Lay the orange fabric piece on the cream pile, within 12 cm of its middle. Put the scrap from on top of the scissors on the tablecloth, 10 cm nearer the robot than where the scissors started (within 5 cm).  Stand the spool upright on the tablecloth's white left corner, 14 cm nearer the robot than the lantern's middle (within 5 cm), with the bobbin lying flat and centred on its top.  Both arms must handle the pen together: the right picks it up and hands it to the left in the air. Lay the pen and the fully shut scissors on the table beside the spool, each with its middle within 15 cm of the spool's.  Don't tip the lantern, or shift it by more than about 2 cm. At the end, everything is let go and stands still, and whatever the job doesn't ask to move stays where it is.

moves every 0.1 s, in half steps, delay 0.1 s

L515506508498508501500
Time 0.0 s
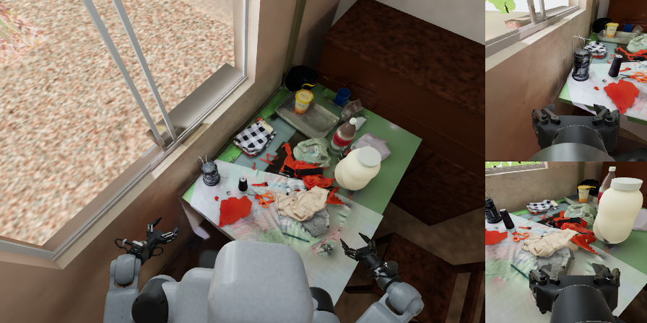C563 R618786309475560576596501530090e571766188 L423787325530558576593499464089e404743185

L528512515496516502500
L560528532495532503500
L585542546492546506500e365498617
L598550555490556507500e347490661
L603554555488558508500
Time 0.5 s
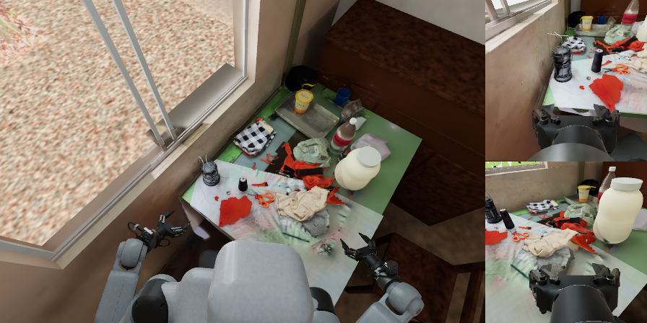C563 R618786309475560576596501530090e571766188 L438793333547562562580500440089e388744201

L602554558490558507500
L603554559490558507500
L599554561488558508500e482508717
L598552564490558507500e527530704
L585548560493552508500
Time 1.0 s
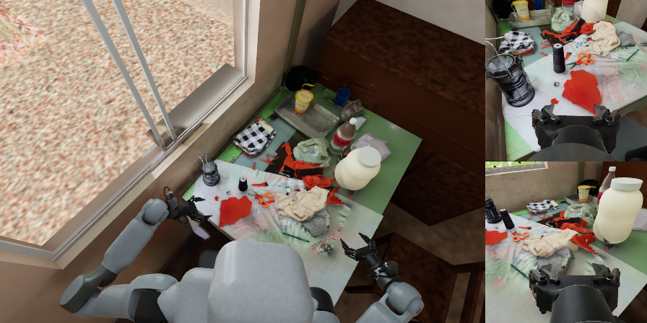C563 R618786309475560576596501530090e571766188 L465806346567570525538496408089e371746250

L579542556492544506500
L552528539494528505500
L531518529497516504500
L511510512498508501500
L503504505
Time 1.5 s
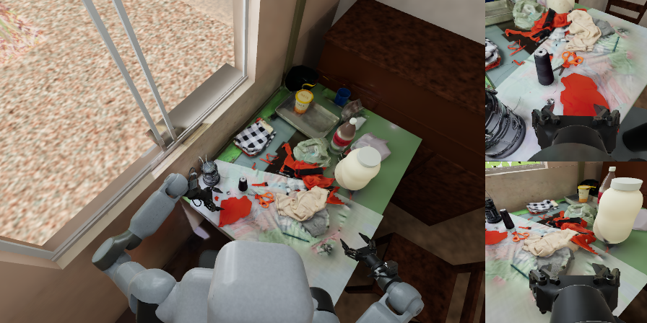C563 R618786309475560576596501530090e571766188 L480813355568573501510493401089e383753279

hold
hold
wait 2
L511512499
L521524501
L539544502
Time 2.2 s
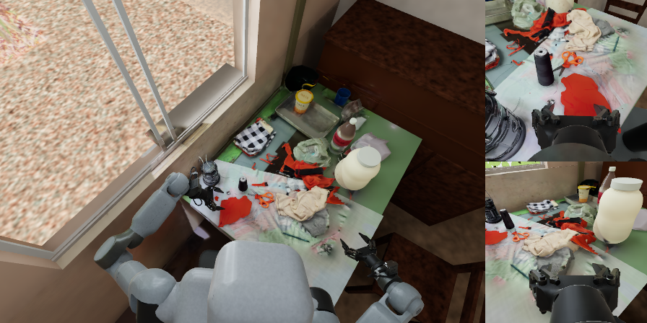C563 R618786309475560576596501530090e571766188 L481815355568573501509492401089e385754280

L550558501
L542550498
L527536500
L515522503
L513516500
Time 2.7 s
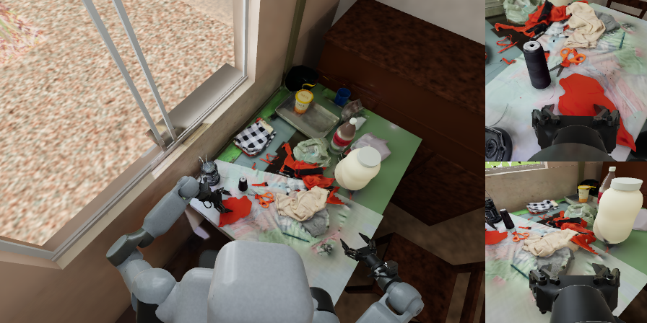C563 R618786309475560576596501530090e571766188 L491826355568573500509492401089e392759282

L504508503
L500506500
L497506499
L497506499
L497506499
L497504499
L497504499
L497504499
L497504499
L498504501
L498504501
L497504499
L497504499
L497502499501498502460
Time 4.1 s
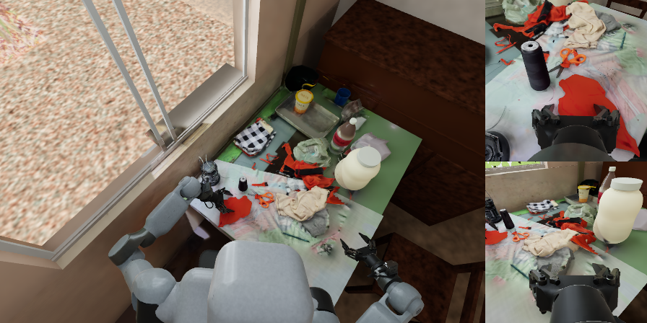C563 R618786309475560576596501530090e571766188 L492826356568573501509492401089e393760283

L497502499501498502460
L496502497498500501460
L495508491496500502460
L494508489496500502460
L496508488496500502460
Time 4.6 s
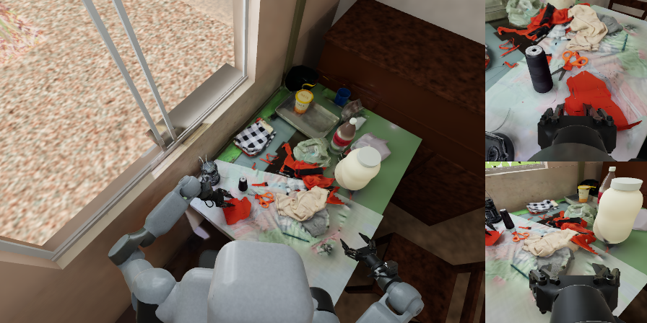C563 R618786309475560576596501530090e571766188 L492824358569573503510494401035e393760283

L495504487496502502473
L495504487496502502484
L496504488496500502486
L498504492496500502486
L498504492498502501487
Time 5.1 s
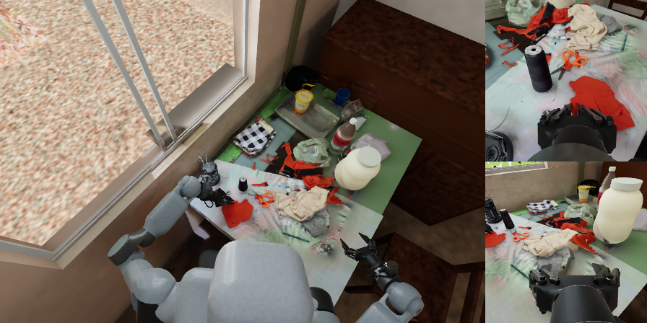C563 R618786309475560576596501530090e571766188 L492824357568573502510493401015e393760283

L498504492
L498504492
L499504494
L497504495
L497504495
L499504494
L498504496
L498504496
L498504496
L498502496
L498502496
L498504496
L498494496
L498486496
L499472498
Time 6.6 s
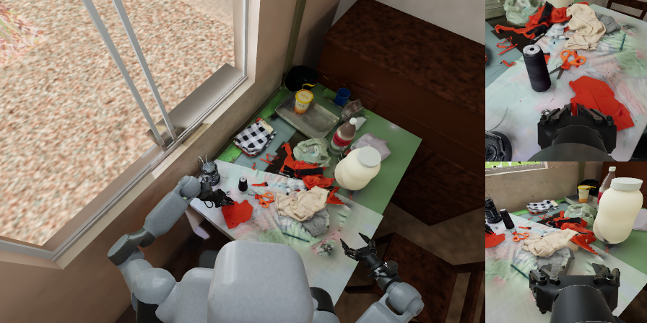C563 R618786309475560576596501530090e571766188 L491824356568573501510492401015e392759283

L504460503
L506440508
L506426508
L506434511
L506448508
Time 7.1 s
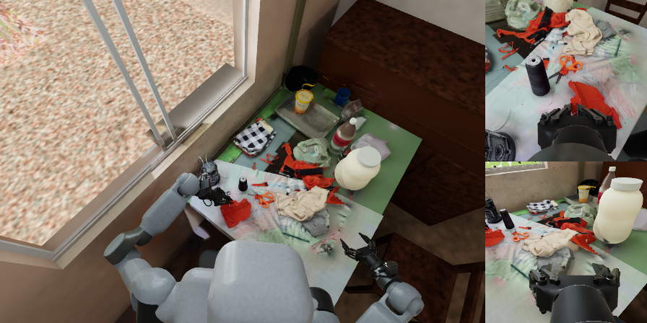C563 R618786309475560576596501530090e571766188 L491815355567574500510491401014e390757284

L505470506
L504480507
L503486505
L503486505
L505486506
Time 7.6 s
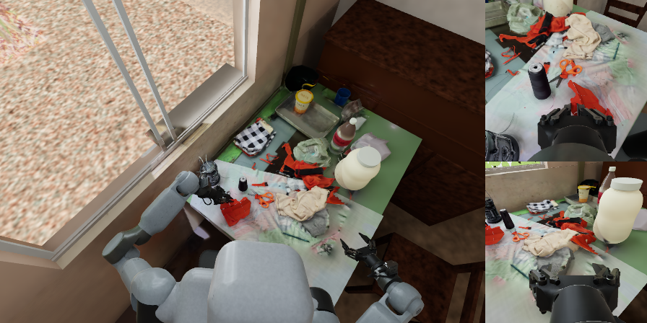C563 R618786309475560576596501530090e571766188 L491811355567574500510492401014e390756284

L505486506
L505490504
L504494503
L503496501
hold
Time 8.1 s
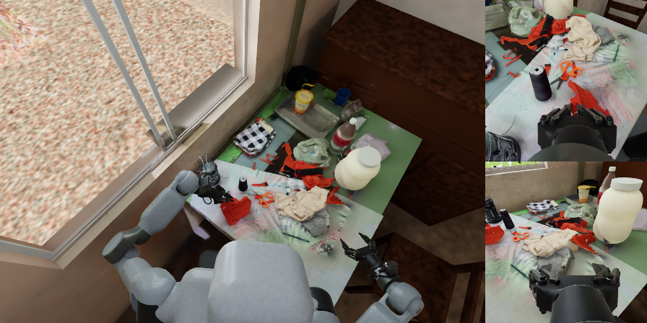C563 R618786309475560576596501530090e571766188 L491810356568573501510492401014e390756285

hold
hold
hold
L500482500
L500464500
L504422503
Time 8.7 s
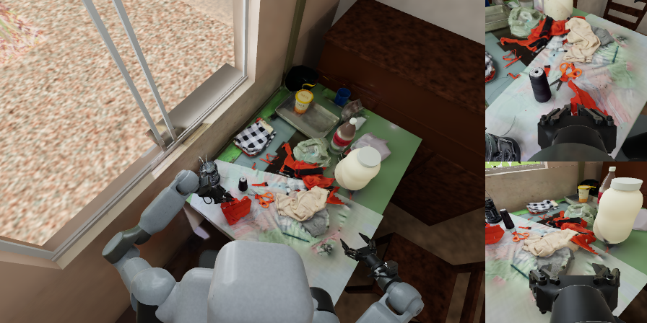C563 R618786309475560576596501530090e571766188 L492806355568573500510492401014e388752287

L507392501
L544384502505496497490
L575396497507494496490e433284605
L596436489508488503490e470304608
L616460485507484501490e517360597
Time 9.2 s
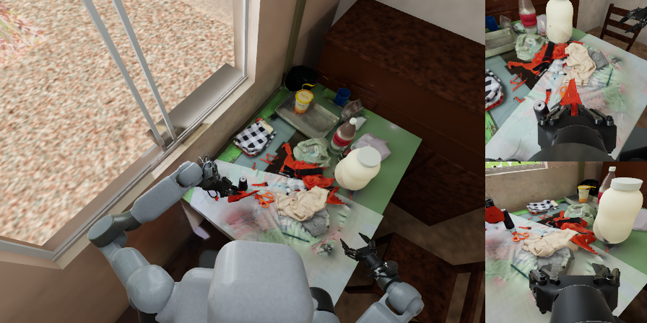C563 R618786309475560576596501530090e571766188 L506781356571570506514494401014e385734301

L627482479507488501490e553426585
L629490476508492498490
L629494483507492496490
L632496481506492495490e597510560
L632500486505494497490
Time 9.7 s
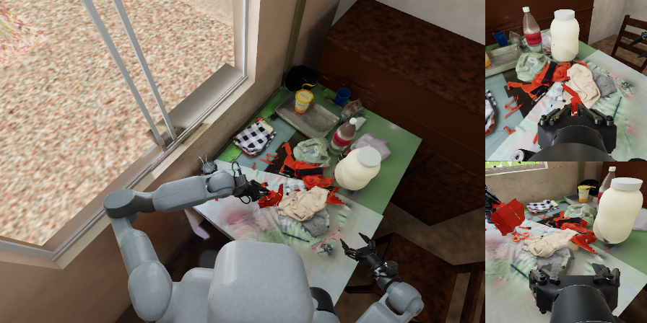C563 R618786309475560576596501530090e571766188 L537777352572567517524499403014e399721318

L630504489
L630508491e625500546
L629512496e628496535
L625514498
L623516499
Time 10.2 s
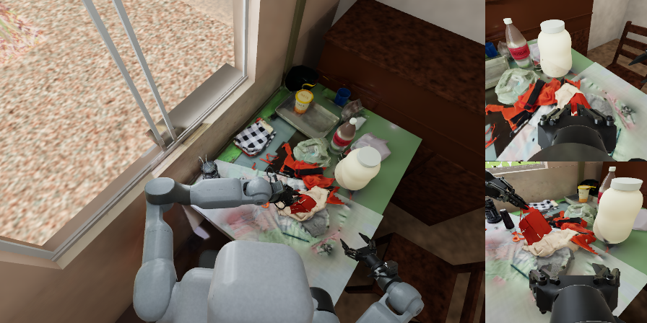C563 R618786309475560576596501530090e571766188 L575777348573566519525501403014e431722330

L591532516
L558546533e568480505
L507568562e526472507
L476574575
L461584577
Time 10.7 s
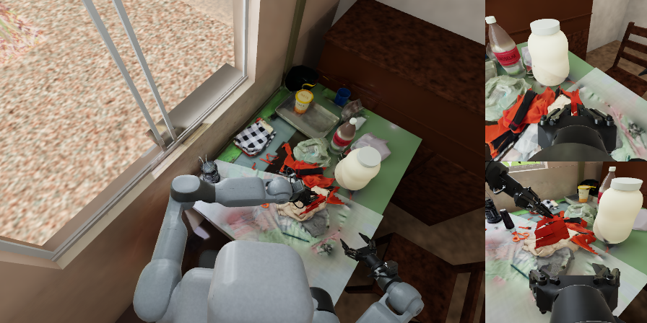C563 R618786309475560576596501530090e571766188 L588788355573566518524500403014e448721331

L466584560
L475578542
L477574534
L484558522
L489542517
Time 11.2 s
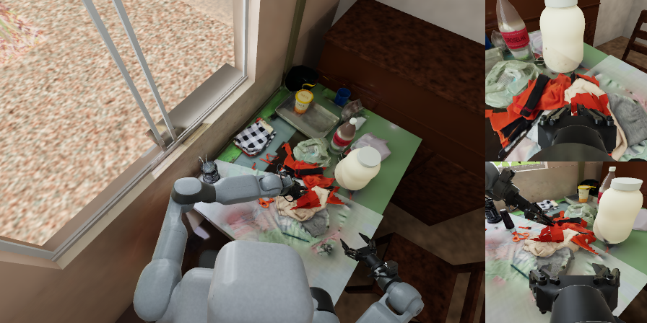C563 R618786309475560576596501530090e571766188 L583804365573566519525500403014e447725330

L494522510
L496512505
L498504501
L499504503
L499504503
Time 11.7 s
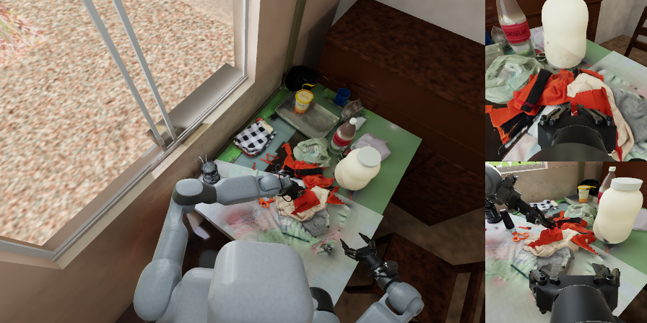C563 R618786309475560576596501530090e571766188 L582807366572566519526500403014e448726330

L498504501
hold
hold
hold
hold
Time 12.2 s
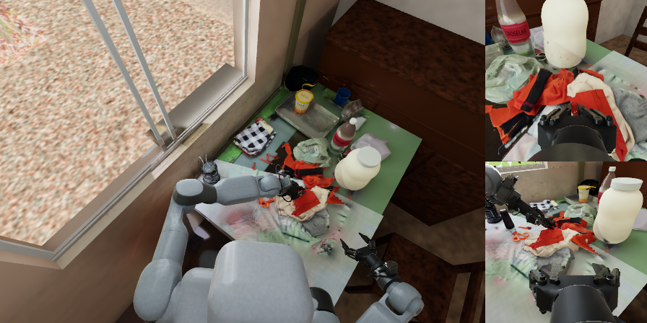C563 R618786309475560576596501530090e571766188 L582808366572566520526501403014e448726330

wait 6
L500500500500500500524
L500500500500500500524
L500500500500500500520
L500500500500500500506
hold
hold
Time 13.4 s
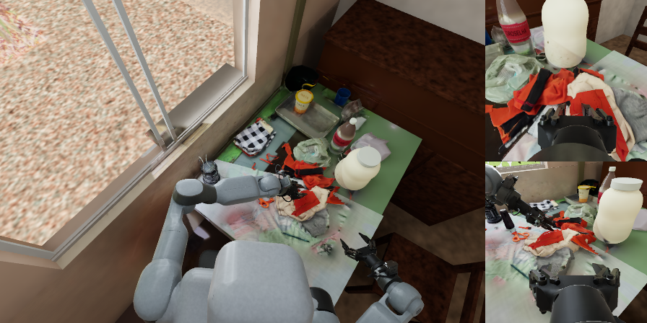C563 R618786309475560576596501530090e571766188 L582808366572566520526501403036e448726330

hold
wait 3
L497484499
L493466499
L488436499
L487416496
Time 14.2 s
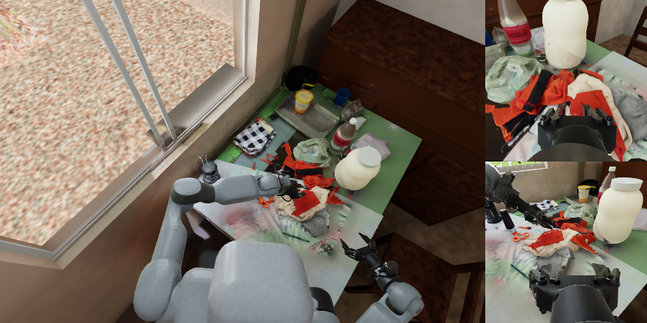C563 R618786309475560576596501530090e571766188 L580804366572567520526501403037e446725330

L491428496
L496452493
L497480495
L502490499e500486504
L501496502e504488503
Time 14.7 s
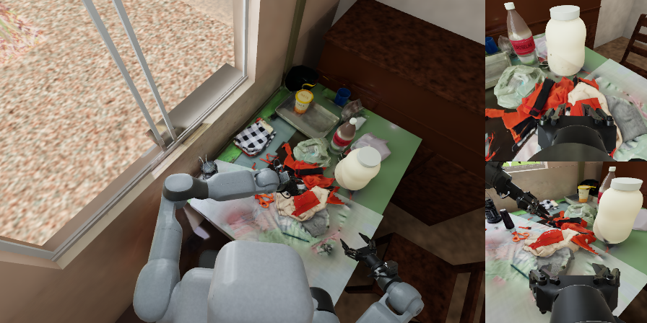C563 R618786309475560576596501530090e571766188 L578792365572566520526500403037e441719332

hold
hold
hold
hold
L482496496500496500540
L465494493500492500540
